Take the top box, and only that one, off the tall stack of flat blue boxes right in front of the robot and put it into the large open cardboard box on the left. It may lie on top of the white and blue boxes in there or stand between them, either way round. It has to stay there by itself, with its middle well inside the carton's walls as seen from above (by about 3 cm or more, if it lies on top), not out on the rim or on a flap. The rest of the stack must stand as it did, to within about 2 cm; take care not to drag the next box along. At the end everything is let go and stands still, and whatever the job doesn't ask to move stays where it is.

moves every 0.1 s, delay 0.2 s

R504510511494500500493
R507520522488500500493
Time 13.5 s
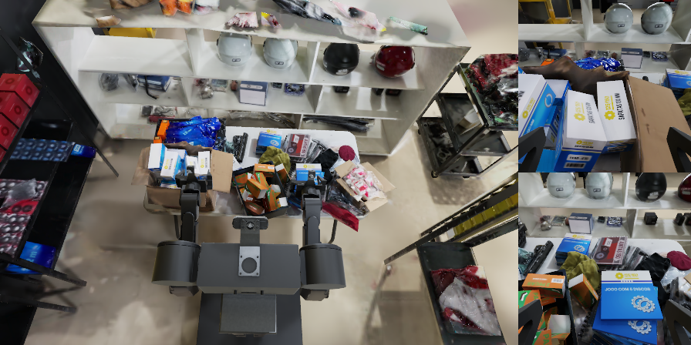C560 R557774404499537593600500501099e571798295 L441771405497533594600502503099e431798296

R510519527489500500500
R512519528489500499493
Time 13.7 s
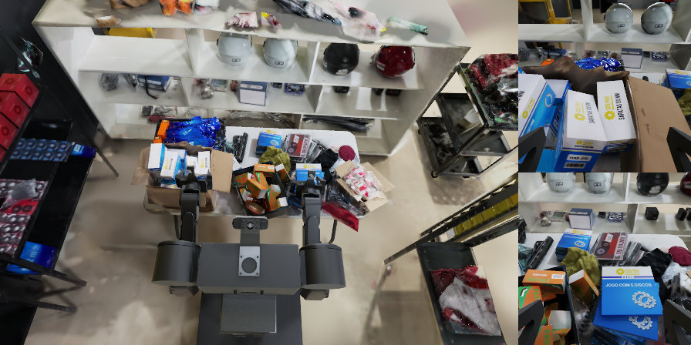C560 R558778406499545589600501501092e571798298 L441771405497533594600502503099e431798296

R514525528486500499493
R512522528487500499500
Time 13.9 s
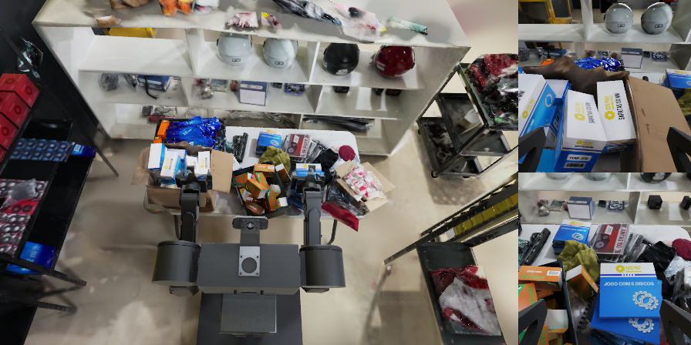C560 R559781411498551586600501501089e573797304 L441771405497533594600502503099e431798296

R514521528487501499493
R512524528486501499493
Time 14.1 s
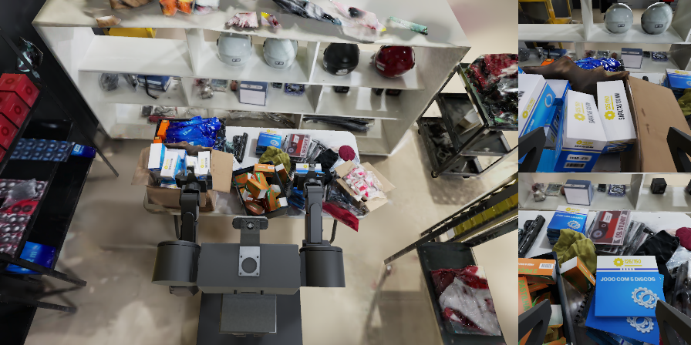C560 R562786416498558581600501501085e574796309 L441771405497533594600502503099e431798296

R512522527488500499500
R512521527487500499493
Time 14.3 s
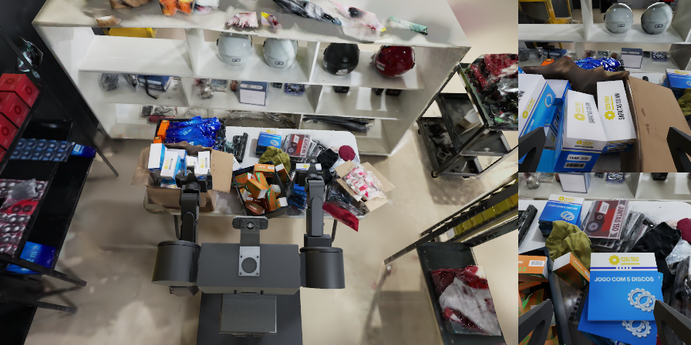C560 R564790421499566575600501501077e575794315 L441771405497533594600502503099e431798296

R513523525486500499493
R510521525488500499500
